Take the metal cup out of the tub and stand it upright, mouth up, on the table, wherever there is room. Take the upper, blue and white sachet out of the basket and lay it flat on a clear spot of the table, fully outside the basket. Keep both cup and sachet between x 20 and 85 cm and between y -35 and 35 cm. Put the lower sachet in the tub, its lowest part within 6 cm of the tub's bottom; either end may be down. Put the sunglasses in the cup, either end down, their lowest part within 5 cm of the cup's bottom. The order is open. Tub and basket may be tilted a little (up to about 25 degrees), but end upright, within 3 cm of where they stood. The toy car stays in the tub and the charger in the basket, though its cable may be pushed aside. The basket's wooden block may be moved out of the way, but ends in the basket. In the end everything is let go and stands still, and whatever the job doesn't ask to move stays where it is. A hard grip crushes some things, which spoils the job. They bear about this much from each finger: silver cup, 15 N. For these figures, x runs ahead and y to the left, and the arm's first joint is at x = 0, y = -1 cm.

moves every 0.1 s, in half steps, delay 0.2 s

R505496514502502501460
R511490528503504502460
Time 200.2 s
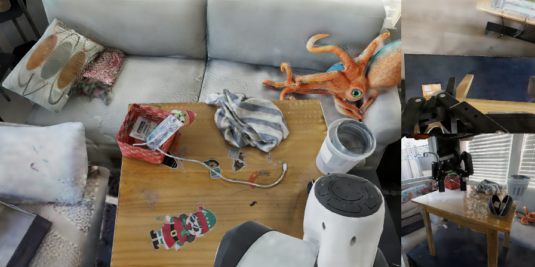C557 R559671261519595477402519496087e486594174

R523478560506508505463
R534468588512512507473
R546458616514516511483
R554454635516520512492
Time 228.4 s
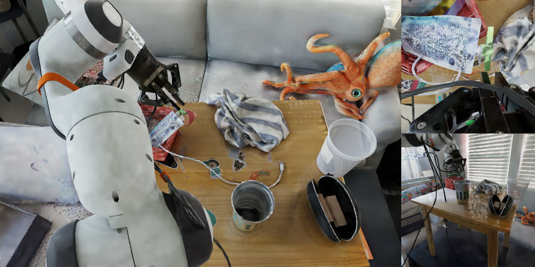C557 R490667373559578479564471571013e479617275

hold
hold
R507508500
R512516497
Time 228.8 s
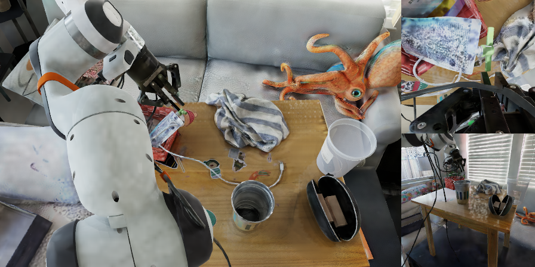C557 R489668373558578479565471570013e479617275

R516522492
R520526487
R515520484
R510510483
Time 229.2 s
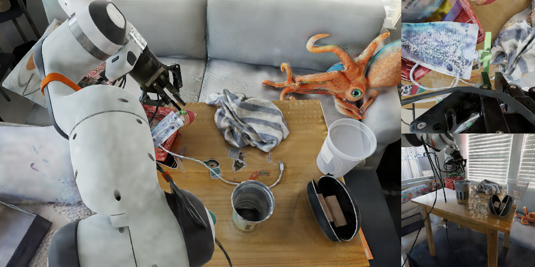C557 R491670374558579480565470570013e480617275

R506504485
R504500485
R502500487
R504500488
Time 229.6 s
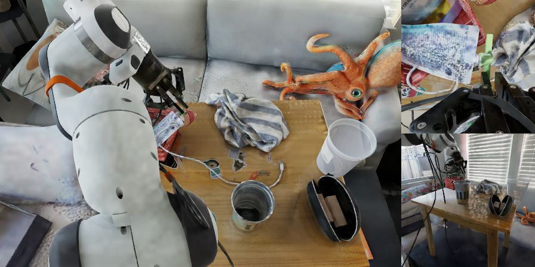C557 R492671374558579479565471570013e481616274

R502502491
R502504494
R501504498
hold
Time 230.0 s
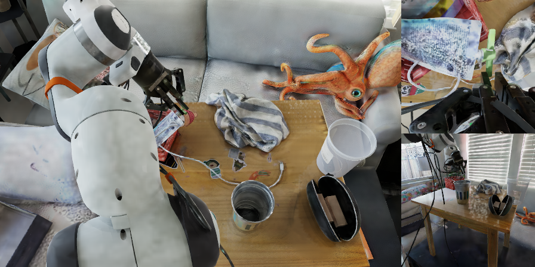C557 R492671372558579479565471570013e481614272

hold
hold
R498500503
R498500503
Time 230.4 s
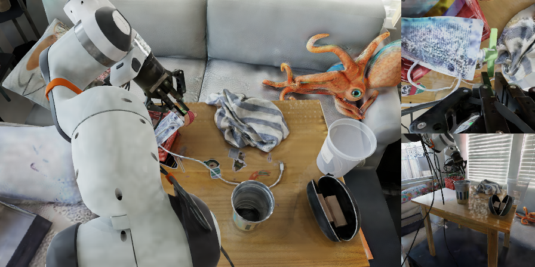C557 R492672372558579479565471570013e482613272

R498498503
R498498503
R498498503
hold
R502504501500500500506
R506508502500500500506
R510512500
R513518500
R511518498
R507514498
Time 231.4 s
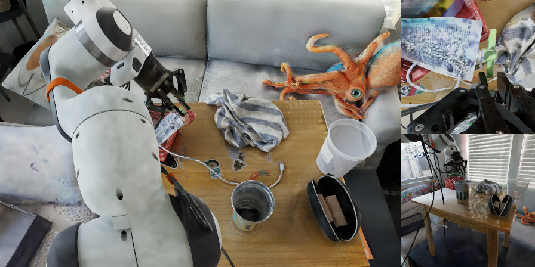C557 R493672372558579480565471570019e482613272

R504510495498500499480
R501506496498500499480
R501506496498500499484
R501506496498500499493
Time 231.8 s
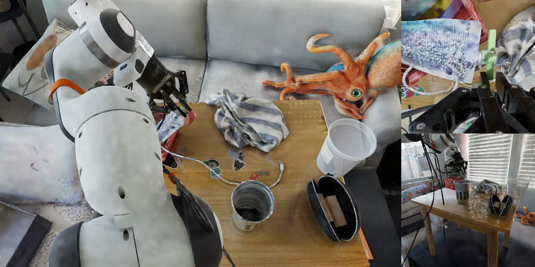C557 R494673372558579479565471570011e482613272

R501506496
R502504497
hold
hold
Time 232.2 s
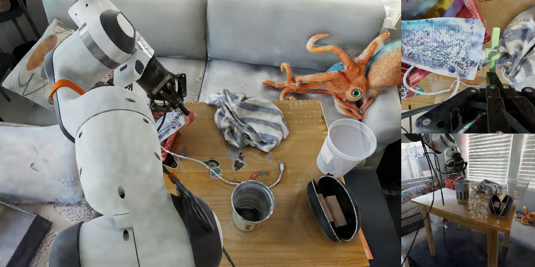C557 R494674372558579479565471570000e482613272

hold
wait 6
R496490502
R490484503499498502500
R481476508488482506500
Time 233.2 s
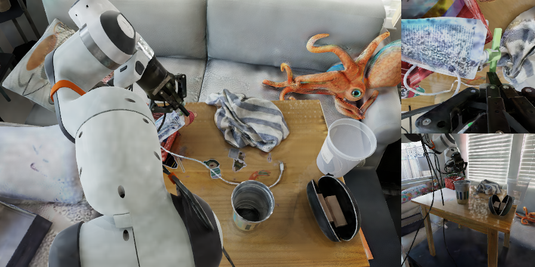C557 R494674372558579479565471570000e482613272

R475468514476464509500
R475472514465450514500
R479480514458444513500
R487490518455440514500
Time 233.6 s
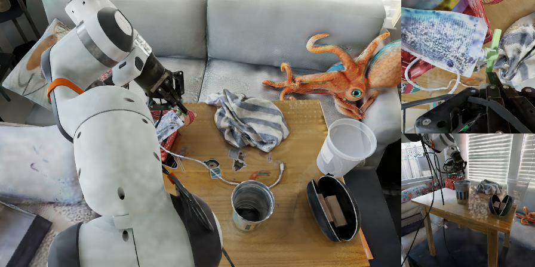C557 R492672373557580481559477578000e482613272

R493500520453440513500
R496506522453440513540
R499508522452440514540
R500508520452440514540
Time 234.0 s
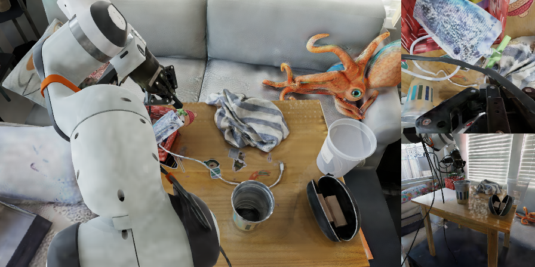C557 R489669375556581482533497594001e481614273

R502508517454440515540
R502508514454440515540
R503508512454438515540
R503508512454438515540
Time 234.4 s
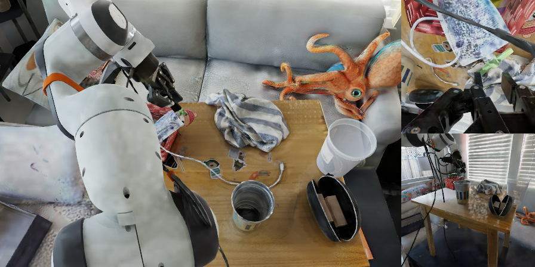C557 R489671377555581483503519598035e481617275

R503510512452438514531
R503512512452438514522
R505512514452440514513
R504510511466458509500
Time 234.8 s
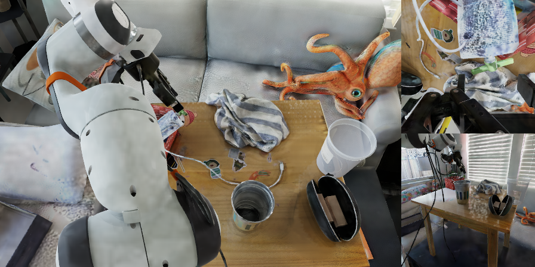C557 R489672378554582483470538588071e482618276

R504508508478476506500
R505504504486488502500
R504502501490494500500
R504500501491498498500
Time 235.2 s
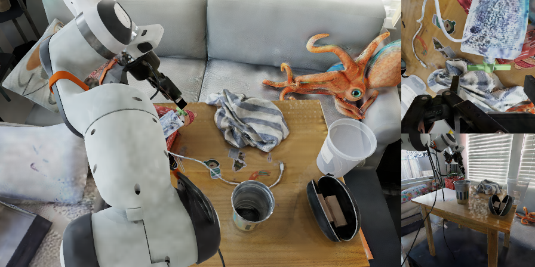C557 R488673380553583483451547574079e482621278

R504502501494498498500
R504502505
R502496507
R502490507
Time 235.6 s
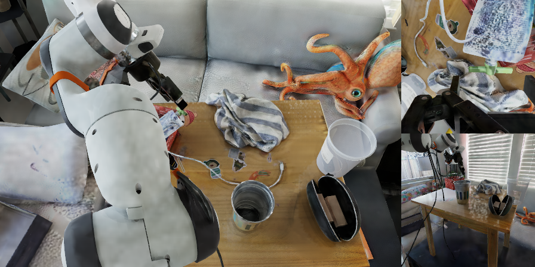C557 R489674379554582481450550571079e482622279

R501486506
R500488503
R500494500
hold
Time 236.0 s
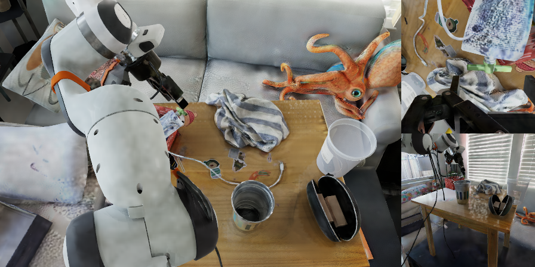C557 R489673380554582481450550571079e482624280

Re497502500
Re497502500
hold
hold
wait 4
